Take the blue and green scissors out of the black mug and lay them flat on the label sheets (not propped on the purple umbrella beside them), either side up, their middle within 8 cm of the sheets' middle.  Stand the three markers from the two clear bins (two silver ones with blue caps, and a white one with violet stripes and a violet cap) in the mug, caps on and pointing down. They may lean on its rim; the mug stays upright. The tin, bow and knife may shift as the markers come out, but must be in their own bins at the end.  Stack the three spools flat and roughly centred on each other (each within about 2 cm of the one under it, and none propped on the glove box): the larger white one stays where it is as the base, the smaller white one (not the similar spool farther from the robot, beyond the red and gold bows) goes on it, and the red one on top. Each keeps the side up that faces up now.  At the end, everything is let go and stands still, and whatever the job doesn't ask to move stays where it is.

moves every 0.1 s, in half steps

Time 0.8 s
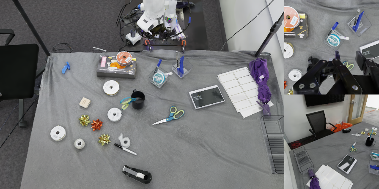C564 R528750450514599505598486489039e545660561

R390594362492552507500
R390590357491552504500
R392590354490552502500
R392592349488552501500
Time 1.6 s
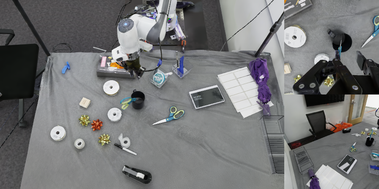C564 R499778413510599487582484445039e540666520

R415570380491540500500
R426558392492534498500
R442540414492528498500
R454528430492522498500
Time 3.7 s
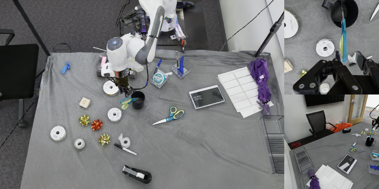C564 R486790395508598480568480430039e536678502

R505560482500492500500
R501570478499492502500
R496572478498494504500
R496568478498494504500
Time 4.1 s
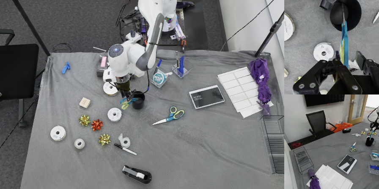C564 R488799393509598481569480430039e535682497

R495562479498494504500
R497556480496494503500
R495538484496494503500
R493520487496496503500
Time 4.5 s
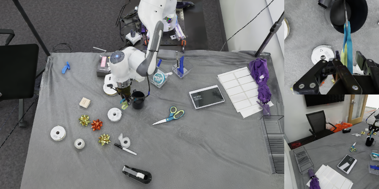C564 R488808391509598482569480431039e534686493

R491506491496496503500
R493498492496496503500
R494496494496496503500
R496498495496494503500
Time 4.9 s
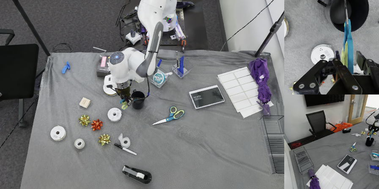C564 R488808390509598481570480431039e534687493

R496500498498496504460
R498502499499496502460
R499502502499498502463
R499502502500500500474
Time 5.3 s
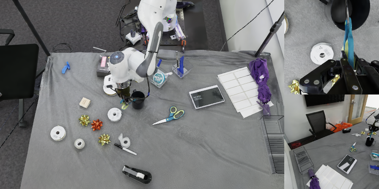C564 R487808390508598480571480432013e534687493

R501502503500500500484
R501502503500500500489
R501502503500500500489
R501502503500500500489
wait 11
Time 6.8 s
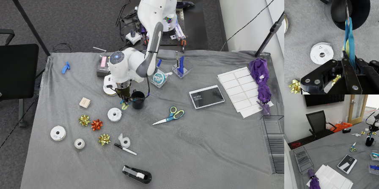C564 R487808390508598480571480432011e534686493

hold
R495476497
R488452489
R479416480
R470380471
R468342471
R470320475
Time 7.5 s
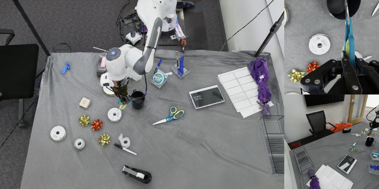C564 R484795385509597478572478434011e534684495

R512338490508496498490
R555368502512490495490
R610430518515482492490
R649480527518476492491
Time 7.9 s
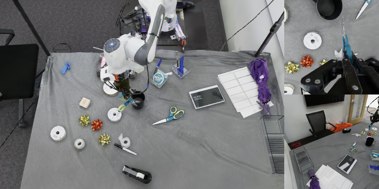C564 R492778384515597480575476439009e536680499

R672514535521472491491
R680530544521468491491
R678530550519468490491
R672524551518466492491
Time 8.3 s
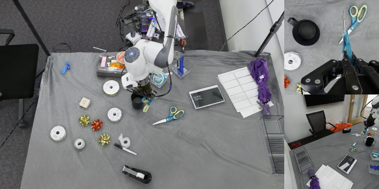C564 R521786387524597491583475449009e541679499

R668518554516466491491
R668516554516466491491
R668516551516466488491
R669516549516466488491
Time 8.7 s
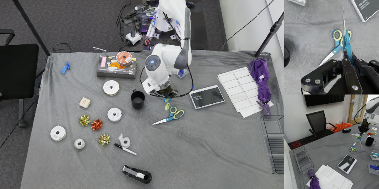C564 R548792393530595503589473463009e547678499

R669518545516466488491
R670520539515466485491
R672526535513468484491
R670530530512468482491
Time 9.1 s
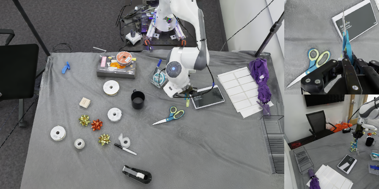C564 R576797400535592514592468477009e552680497

R669532527511470479491
R669530523510470478491
R669530518509470475491
R671530515509470475491
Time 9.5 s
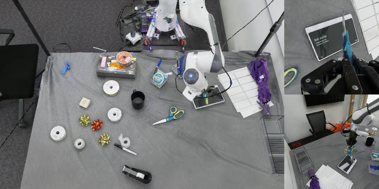C564 R602804406543587523590458490009e557685493

R674530514509472475491
R675530512508472472491
R678532511508470472491
R678532511508470472491
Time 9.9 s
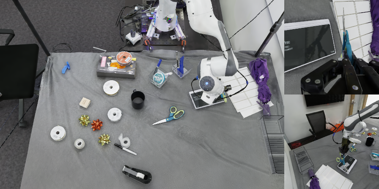C564 R629810411550580532585447502009e563693487

R677534509508470472491
R678534507508470472491
R667532506509472475491
R656530502508474477491
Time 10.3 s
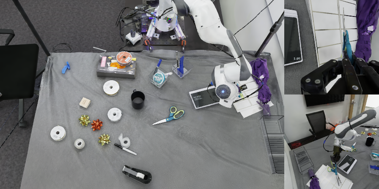C564 R655816416555573542576436512009e571706481

R633526497506478480491
R612522494505482482491
R584514491505484487491
R563508488505488491491
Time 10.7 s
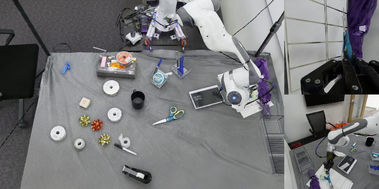C564 R673820418557567547569429516009e577719478

R535502485503490495491
R516496486503494499491
R504494488
R498490492
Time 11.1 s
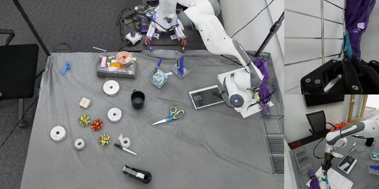C564 R676821417559565548566427517009e579725477

R497490494503496504491
R496490495503496504491
R496494495
R496498495
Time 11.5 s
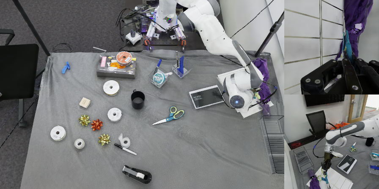C564 R676819417558564550566426517009e580726477

R497502496
R498504499
hold
hold
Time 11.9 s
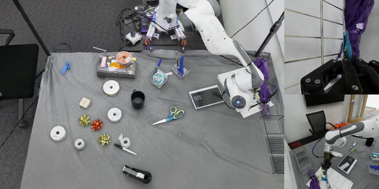C564 R676820417557565550567428518009e580727477

hold
hold
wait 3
R484502509506506501491
R470506518513514500491
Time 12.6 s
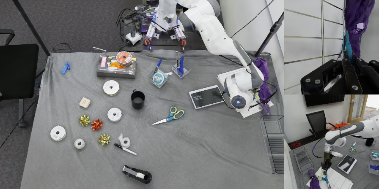C564 R675820417557565550568428516009e580727477

R455510528520520501491
R450510534522524501491
R461512531518522501491
R475514525512516499491
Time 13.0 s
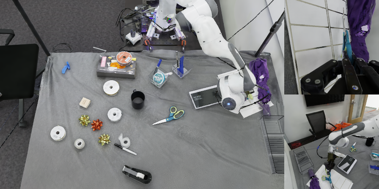C564 R669825419560561552570429504009e576725476

R491504520505512498491
R502498517503508499491
R504492514501506498491
R503490511
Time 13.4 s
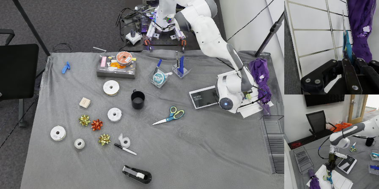C564 R668826420560560552570429501009e575724476

R502490508499506497525
R502490508499506497525
R502490510501504498524
R498494512501502498514
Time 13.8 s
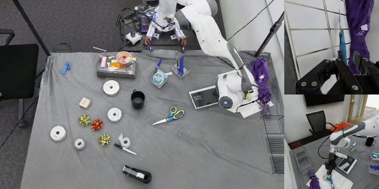C564 R668824420562561550570428500032e575722476

R498502512
R497506510
R499506506
R501504503
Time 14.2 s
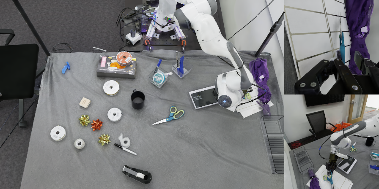C564 R668825422562560550570428499034e574721476

hold
R504500497
R503500495
R502500496
R502500496
R502500496
R502500496
R502500496
R502500496
R502500496
R502502496
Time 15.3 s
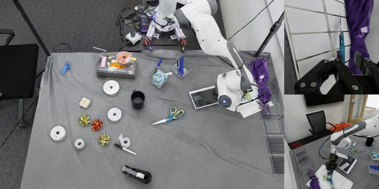C564 R668825422562560550569428500034e574721476

hold
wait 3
R489518499
R478534499
R462540500
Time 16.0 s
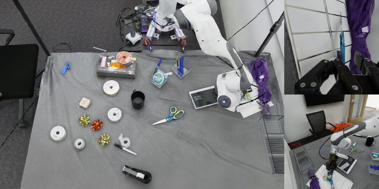C564 R667826422562560550569428500034e574721476

R446542498
R433528498
R420514500
R416492505
